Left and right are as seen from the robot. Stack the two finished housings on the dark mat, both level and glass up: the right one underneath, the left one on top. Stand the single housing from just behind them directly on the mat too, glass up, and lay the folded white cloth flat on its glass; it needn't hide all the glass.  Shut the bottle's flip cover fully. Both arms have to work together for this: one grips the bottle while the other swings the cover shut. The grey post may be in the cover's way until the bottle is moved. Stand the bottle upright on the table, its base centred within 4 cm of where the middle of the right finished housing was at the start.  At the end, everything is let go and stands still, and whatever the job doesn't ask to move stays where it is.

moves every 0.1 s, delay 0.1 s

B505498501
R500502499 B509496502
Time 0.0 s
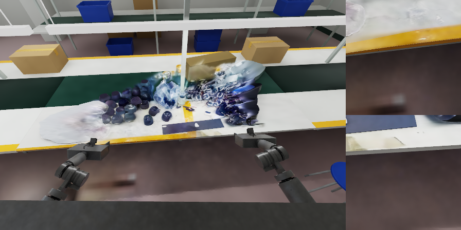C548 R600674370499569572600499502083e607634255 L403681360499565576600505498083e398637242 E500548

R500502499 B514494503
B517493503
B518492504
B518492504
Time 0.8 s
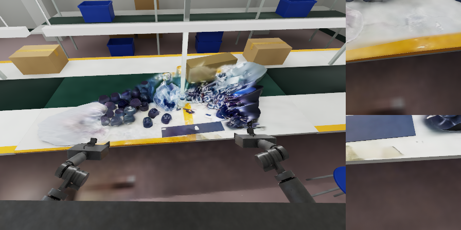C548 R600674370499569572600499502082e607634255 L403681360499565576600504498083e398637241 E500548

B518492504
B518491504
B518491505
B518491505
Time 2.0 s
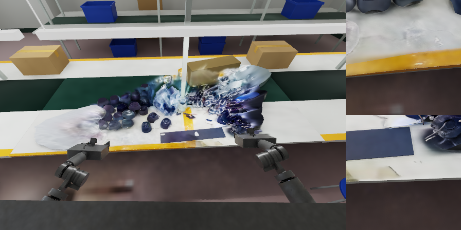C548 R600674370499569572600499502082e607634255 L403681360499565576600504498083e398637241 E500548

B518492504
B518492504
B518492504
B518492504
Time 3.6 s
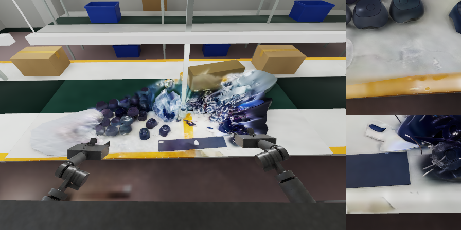C548 R600674370499569572600499502082e607634255 L403681360499565576600505498083e398637241 E500548

B518491504
B518491504
B518492504
B518492504
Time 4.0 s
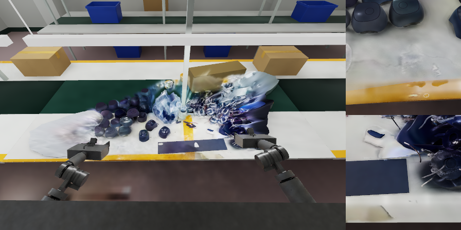C548 R600674370499569572600499502082e607634255 L403681360499565576600505498083e398637241 E500548

B518492504
B518492504
B518492504
B518492504
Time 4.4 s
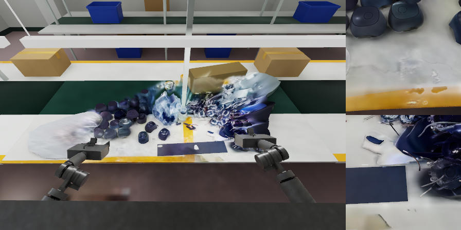C548 R600674370499569572600499502082e607634255 L403681360499565576600505498083e398637241 E500548

B518492505
B518492505
B518491504
B518491504
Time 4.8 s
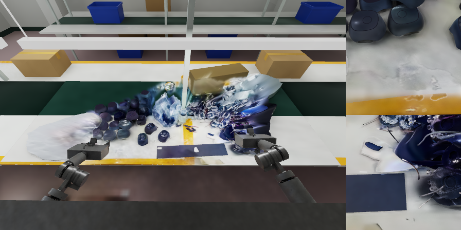C548 R600674370499569572600499502082e607634255 L403681360499565576600505498083e398637241 E500548

B518491504
B518492504
B518492504
B518492505
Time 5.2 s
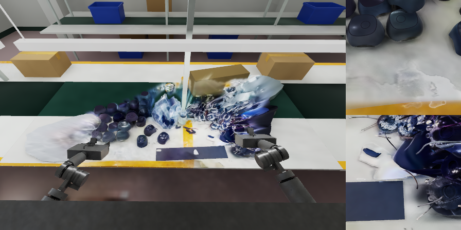C548 R600674370499569572600499502082e607634255 L403681360499565576600505498083e398637241 E500548

B518492505
B518492504
B518492504
B518492504
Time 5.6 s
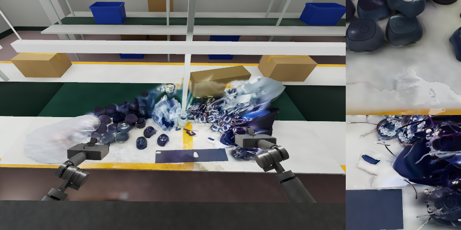C548 R600674370499569572600499502082e607634255 L403681360499565576600505498083e398637241 E500548

B518491504
B518491504
B518491505
B518492505
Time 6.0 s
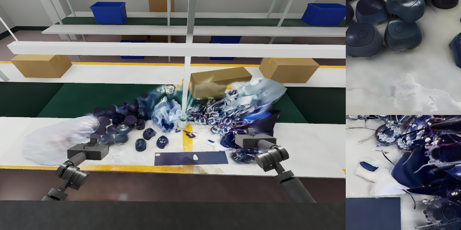C548 R600674370499569572600499502082e607634255 L403681360499565576600505498083e398637241 E500548

B518492504
B518492504
B518492504
B518492504
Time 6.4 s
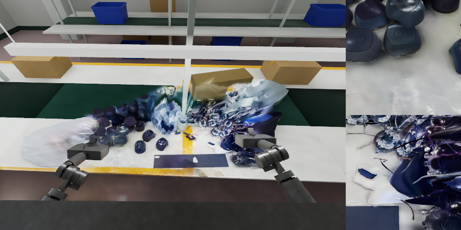C548 R600674370499569572600499502082e607634255 L403681360499565576600505498083e398637241 E500548

B518492504
B518491504
B518491504
B518491505
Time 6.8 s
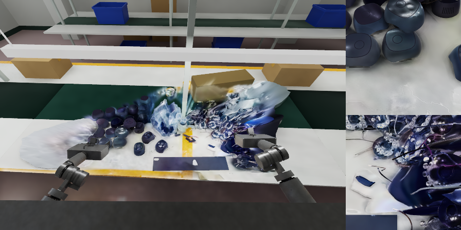C548 R600674370499569572600499502082e607634255 L403681360499565576600505498083e398637241 E500548

B518492504
B518492504
B518492504
B518492504
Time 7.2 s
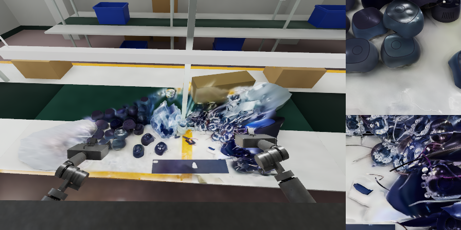C548 R600674370499569572600499502082e607634255 L403681360499565576600505498083e398637241 E500548

B518492504
B518492505
B518491505
B518491504
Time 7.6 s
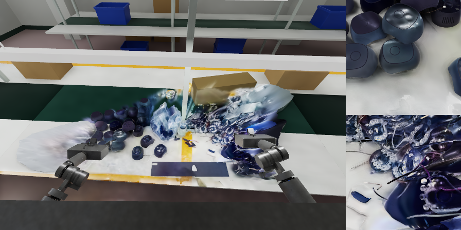C548 R600674370499569572600499502082e607634255 L403681360499565576600505498083e398637241 E500548

B518491504
B518492504
B518492504
B518492505
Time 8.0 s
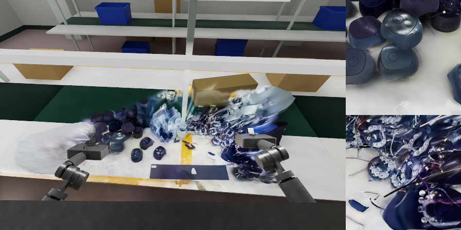C548 R600674370499569572600499502082e607634255 L403681360499565576600505498083e398637241 E500548

B518492504
B518491504
B518491504
B518491504
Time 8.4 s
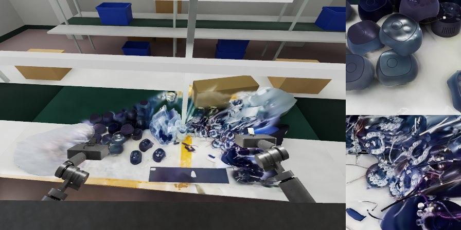C548 R600674370499569572600499502082e607634255 L403681360499565576600505498083e398637241 E500548

B518492505
B518492505
B517492504
B517492504
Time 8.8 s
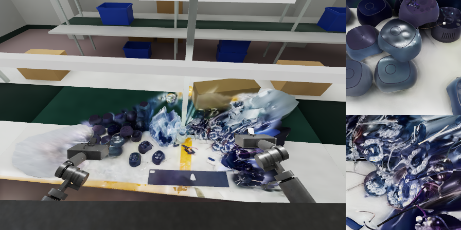C548 R600674370499569572600499502082e607634255 L403681360499565576600505498083e398637241 E500548

B517491504
B518491504
B518491504
B518492504
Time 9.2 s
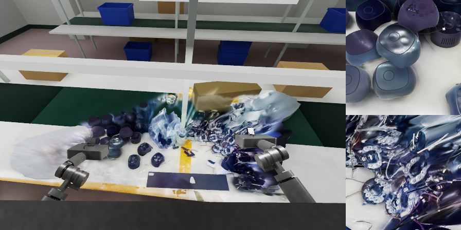C548 R600674370499569572600499502082e607634255 L403681360499565576600505498083e398637241 E500548

B518492504
B518492505
B518492505
B518491504
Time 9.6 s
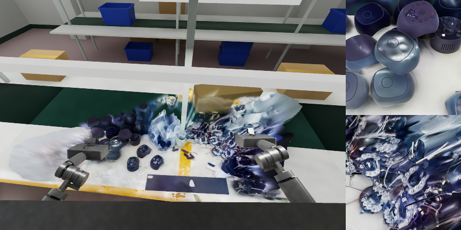C548 R600674370499569572600499502082e607634255 L403681360499565576600505498083e398637241 E500548

B518491504
B518491504
B518492504
B518492504
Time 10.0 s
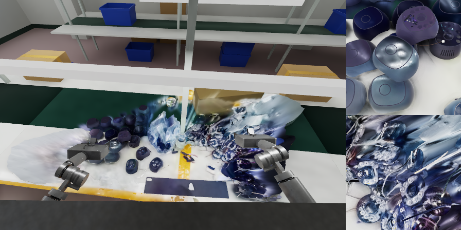C548 R600674370499569572600499502082e607634255 L403681360499565576600505498083e398637241 E500548

B518492504
B518492504
B518491505
B518491505
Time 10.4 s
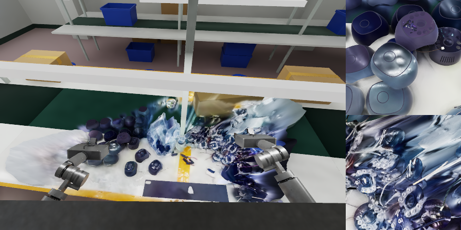C548 R600674370499569572600499502082e607634255 L403681360499565576600505498083e398637241 E500548

B518491504
B518492504
B518492504
B518492504
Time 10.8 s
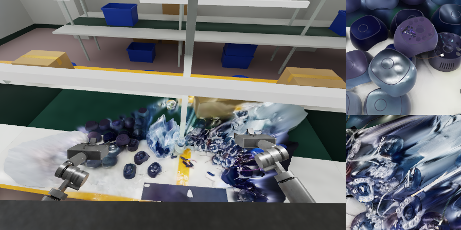C548 R600674370499569572600499502082e607634255 L403681360499565576600505498083e398637241 E500548

B518492505
B518491505
B518491504
B518491504
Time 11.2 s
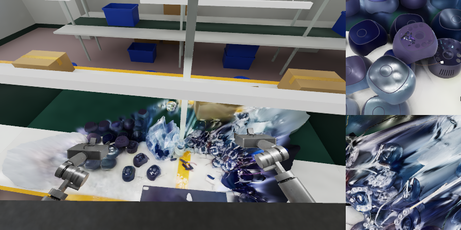C548 R600674370499569572600499502082e607634255 L403681360499565576600505498083e398637241 E500548

B518491504
B518492504
B517492504
B517492505
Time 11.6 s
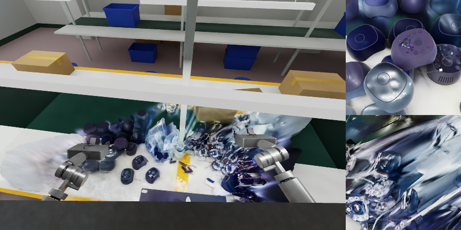C548 R600674370499569572600499502082e607634255 L403681360499565576600505498083e398637241 E500548

B517492504
B518491504
B518491504
B518491504
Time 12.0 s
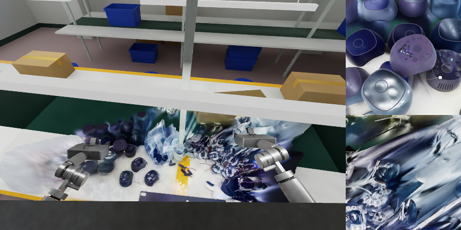C548 R600674370499569572600499502082e607634255 L403681360499565576600505498083e398637241 E500548

B518491505
B518492505
B513494503
B509496502
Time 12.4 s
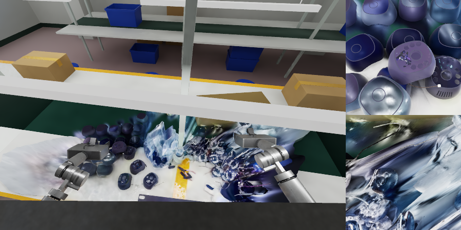C548 R600674370499569572600499502082e607634255 L403681360499565576600505498083e398637241 E500548

B505498501
hold
hold
hold
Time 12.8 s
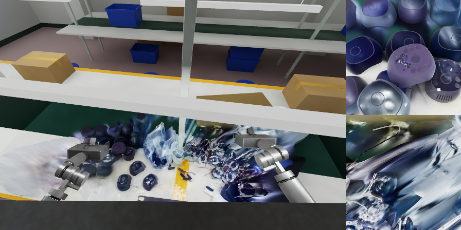C548 R600674370499569572600499502082e607634255 L403681360499565576600505498083e398637241 E500548

hold
R491501491498500500481 L511499496497503500500
R482502482495500500481 L522498492494507500500
R467502469492499500491e497501493 L537496488490512501500
R457502460490499500500e496501492 L548495484487515502500
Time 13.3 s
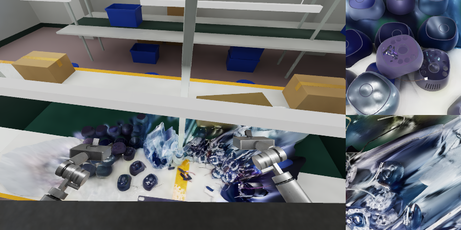C548 R594675364499573568600499502066e604635253 L410681357504570571599504490083e397637244 E500548

R453504456489499500500 L555492482487516502500
R452503455488499500500 L557492482486517503500
R450503454488499500500e480500496 L558492482486517504500
R449502455488499501500e482499497 L557491482486517504500
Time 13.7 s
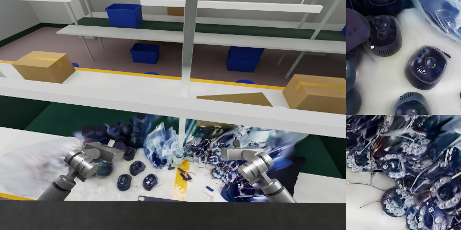C548 R575676345499584554600499503065e597635250 L432679348515584552594504466083e398636255 E500548

R452503454488498500500 L558491482486517505500
R450503454489499500500 L557491483487517506500
R450503454488499500500 L555491483488516506500
R450503454488499500500e476495501 L551492484489515507500
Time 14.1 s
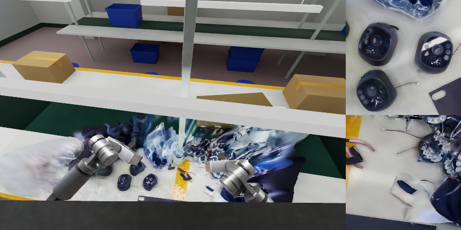C548 R555678326499592538600499504065e586634248 L456676340518594528582501443083e410632271 E500548

R450502454488499500500e480494503 L537494489492511505500e520484529
R453502455489499500500 L525495493495507503500e509487523
R453502457489499501500 L509498498498503502500
R456503457489499500500e477492503 L502500500
